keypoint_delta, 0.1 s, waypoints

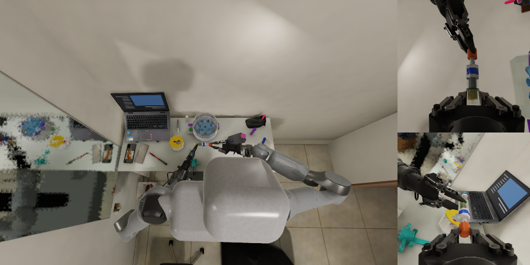R 62 1063 323, -90 37 25, 2 -52 85, 21. L -30 1067 322, 49 -29 82, 1 95 33, 24. Camera 1296, -2 93 36, 100 2 0

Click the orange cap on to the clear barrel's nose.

R490501500501487518499509482 L501502500499475491500521507
